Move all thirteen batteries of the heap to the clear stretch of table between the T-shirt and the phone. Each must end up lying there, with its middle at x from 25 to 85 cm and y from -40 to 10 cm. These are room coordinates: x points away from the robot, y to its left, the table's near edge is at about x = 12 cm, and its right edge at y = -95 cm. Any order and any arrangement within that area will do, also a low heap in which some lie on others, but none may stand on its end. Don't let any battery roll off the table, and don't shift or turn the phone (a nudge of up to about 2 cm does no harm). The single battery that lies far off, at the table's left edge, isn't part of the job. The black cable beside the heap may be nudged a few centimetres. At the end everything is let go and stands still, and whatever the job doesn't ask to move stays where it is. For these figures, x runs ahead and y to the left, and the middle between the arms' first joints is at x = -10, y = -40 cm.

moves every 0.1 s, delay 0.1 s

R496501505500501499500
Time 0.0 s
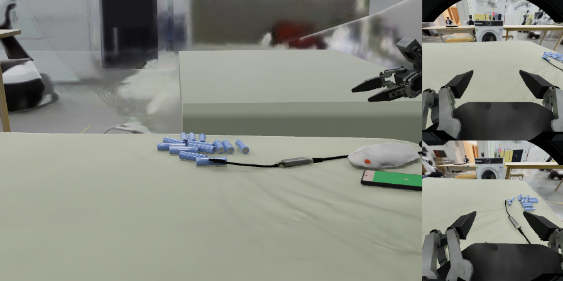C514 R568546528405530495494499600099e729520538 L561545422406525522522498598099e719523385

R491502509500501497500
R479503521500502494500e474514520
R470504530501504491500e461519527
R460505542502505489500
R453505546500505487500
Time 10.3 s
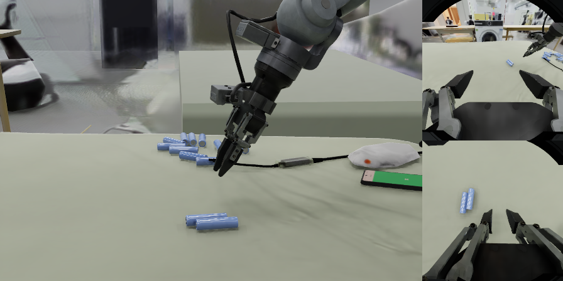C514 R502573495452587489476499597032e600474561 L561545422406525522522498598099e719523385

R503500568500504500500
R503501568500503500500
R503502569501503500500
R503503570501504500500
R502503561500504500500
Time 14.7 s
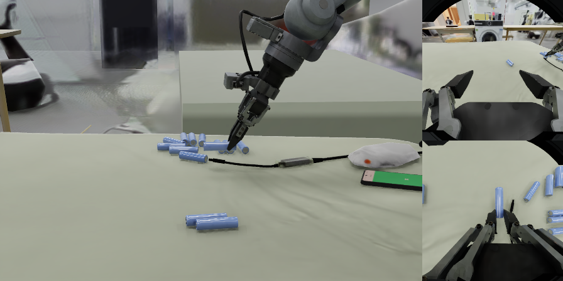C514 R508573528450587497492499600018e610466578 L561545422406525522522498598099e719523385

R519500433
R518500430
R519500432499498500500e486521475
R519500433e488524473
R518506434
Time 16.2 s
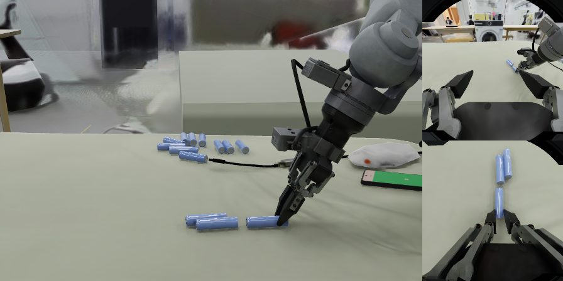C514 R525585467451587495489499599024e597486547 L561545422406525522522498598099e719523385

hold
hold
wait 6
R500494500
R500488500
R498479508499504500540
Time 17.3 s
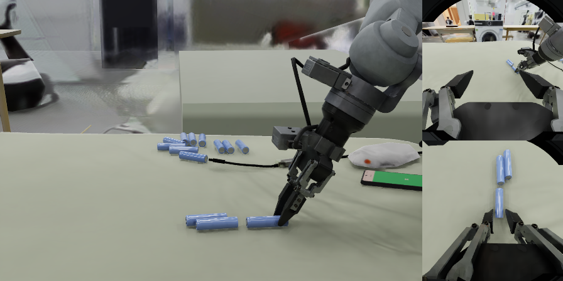C514 R525584467451587495488499599029e597486548 L561545422406525522522498598099e719523385

R497473516499507500540
R494474532500513501540
R494479542500517501530e511503520
R493489555500521500518e515510522
R493498562499525499509
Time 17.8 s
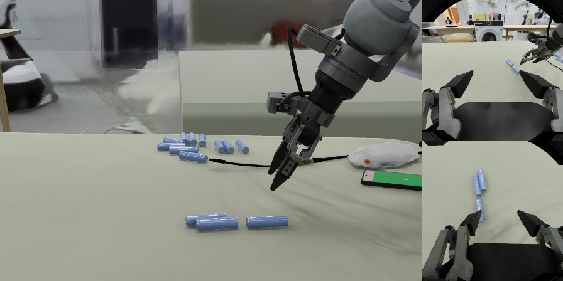C514 R522573483450586506509498600082e600483556 L561545422406525522522498598099e719523385

R492501566499526499500
R491501568499526500500
R491501569500527500500
R492502569500527500500
R491501568500526500500
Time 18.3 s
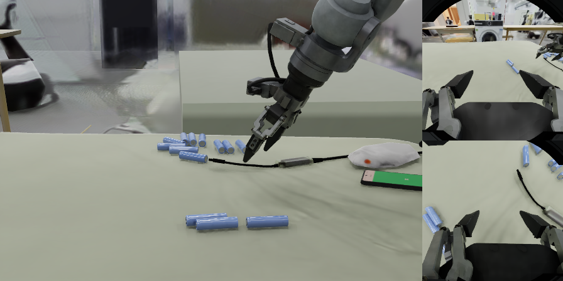C514 R518573517458587527553499585088e605485564 L561545422406525522522498598099e719523385

R492501570500526499500
R492502570500527500500e504505502
R491503570500527500500e502505499
R493505570500527499500
R493504570500527500500
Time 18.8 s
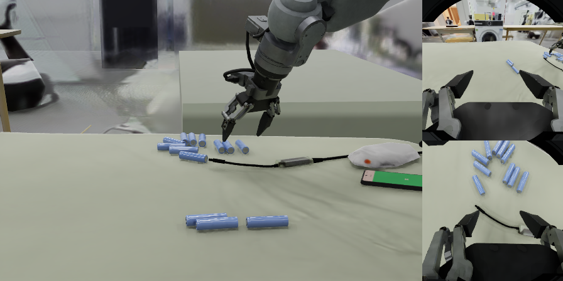C514 R514573551474587543585499552088e607486566 L561545422406525522522498598099e719523385

R493503560500524500500
R494503551500520500500
R496503533500514500500
R499503522500509500500
R499502509499504500500
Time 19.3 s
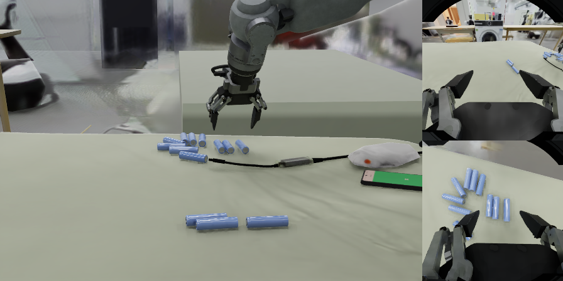C514 R511575576490586549598499521088e603486561 L561545422406525522522498598099e719523385

R500501502
hold
hold
hold
hold
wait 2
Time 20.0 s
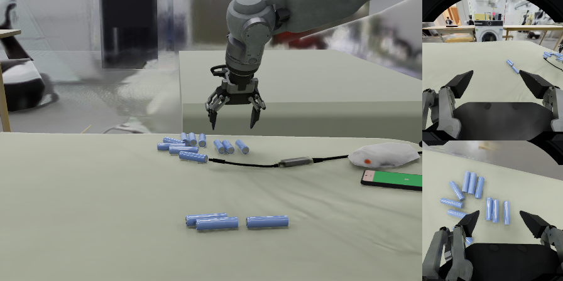C514 R511575578491587549598500519088e603486560 L561545422406525522522498598099e719523385

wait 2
R499507501
R499515502500501500500
R501522503
R502525504
R502520504
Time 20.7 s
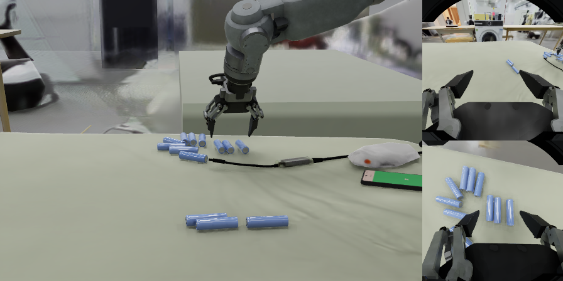C514 R510581578491587549598500518088e602488556 L561545422406525522522498598099e719523385

R502515504
R501508503501500499460
R501504502501500499460
R501501501500500500468
R501500502500500500487
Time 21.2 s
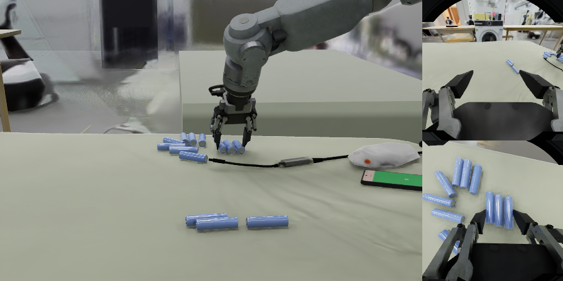C514 R510586578492587549598499518056e601490552 L561545422406525522522498598099e719523385

R501500502500500500493
R500500501500500500493
R500500501500500500493
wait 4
R500494500500500500504
R500487500
R500477496500499500500
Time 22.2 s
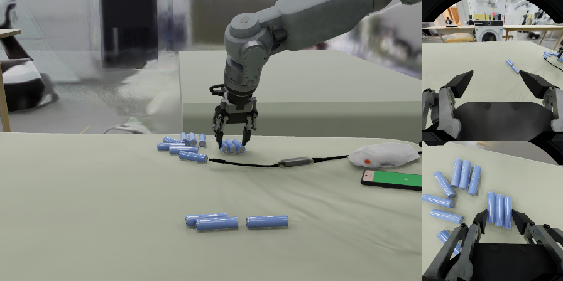C514 R511585579492587549598499518053e602490554 L561545422406525522522498598099e719523385

R499470491500497501500
R501472476500492501500
R505477463500487501500
R509489443500480500500
R513496432500476500500
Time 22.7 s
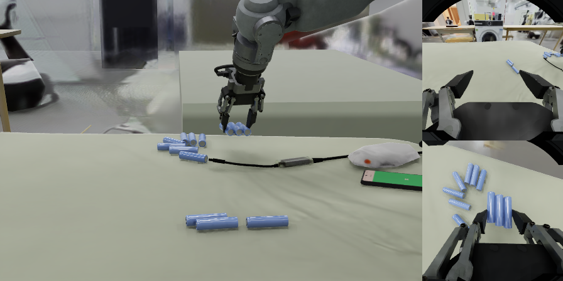C514 R513573570486587548596499530053e605486564 L561545422406525522522498598099e719523385

R517501426499474500500
R519500426499474500500
R518499427500474500500
R518500425500473500500
R519501426500473500500
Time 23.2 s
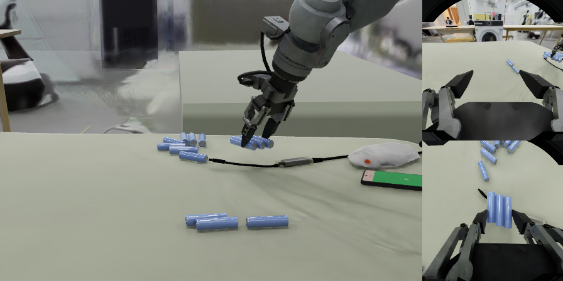C514 R521573535467587537573499568053e609487568 L561545422406525522522498598099e719523385

R519500425499474500500
R519500426499474500500
R519500427500474500500
R520500428500475500500
R519499427500475500500
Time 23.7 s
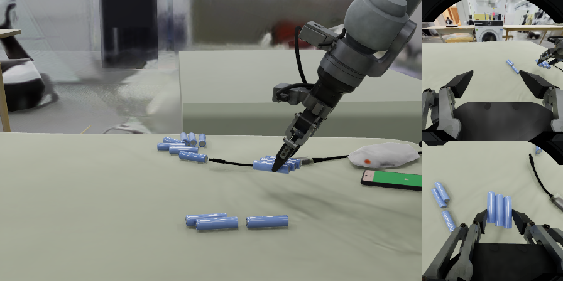C514 R530574499454587518535499594053e606488563 L561545422406525522522498598099e719523385

R517503430500475500500
R517508432500476500500
R515514446500481500500
R511518457500485500500
R507521477500491500500
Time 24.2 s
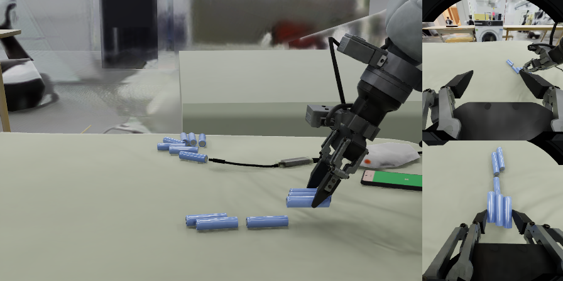C514 R538578466450587498495499600053e601490552 L561545422406525522522498598099e719523385

R504520487500495500500e504515492
R501515496e505513495
R501511497
R499504498500500501514
R500501499500500501512
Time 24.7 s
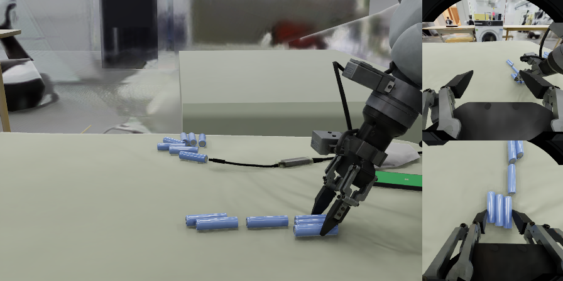C514 R539585461451587495489499599054e602495549 L561545422406525522522498598099e719523385

R501500498500500500508
R501500499
hold
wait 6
R500494500
R500488500
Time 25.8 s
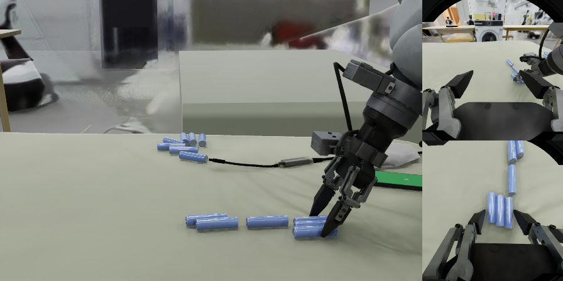C514 R539585461451587495489499599064e602494549 L561545422406525522522498598099e719523385

R496478507500500501520
R493472516500500501520
R487474531499501501514
R484478542
R480488556500502501500e521493541
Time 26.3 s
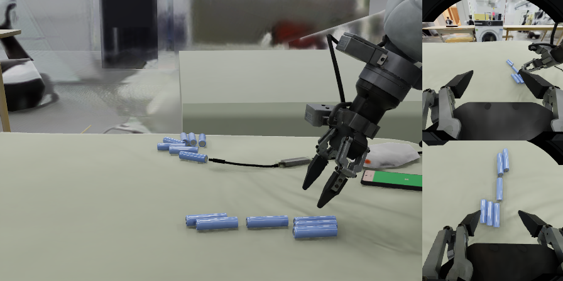C514 R536575470450587495489499599083e603489557 L561545422406525522522498598099e719523385

R477494561e525497540
R478500565500502501500
R477499567500503502500
R477499567500502502500
R476498568500502502500
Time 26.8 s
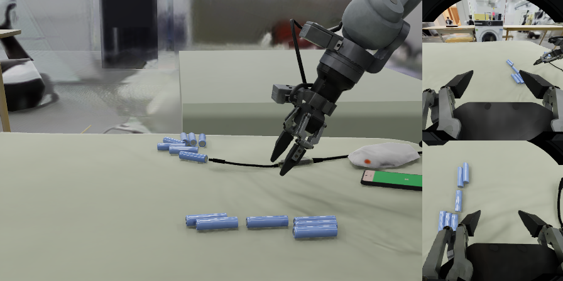C514 R526573501449586496491500600083e614484576 L561545422406525522522498598099e719523385

R476499569500503502500
R476500569501503501500
R476500569501502501500
R475499570501502502500
R476499572501503502500
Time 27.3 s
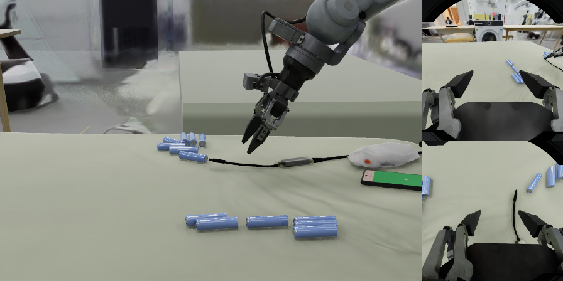C514 R514573533446584496493500600083e623478586 L561545422406525522522498598099e719523385

R477500571501503501500
R477500572501503501500
R476501573501503501500
R477503574501504501500
R477503573501504501500
